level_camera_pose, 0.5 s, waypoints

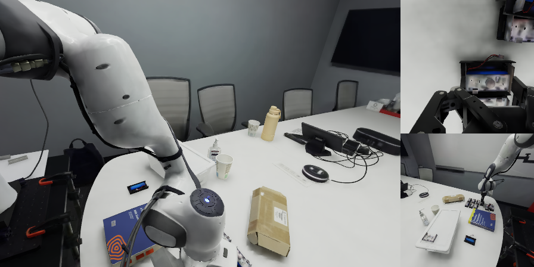R 34 632 284, -1 100 0, -55 0 84, 70. Camera 664, 4 45 89, 100 -8 0
R509658321499600500445500584070

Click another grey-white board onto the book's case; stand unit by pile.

R509658321499600500445500584081
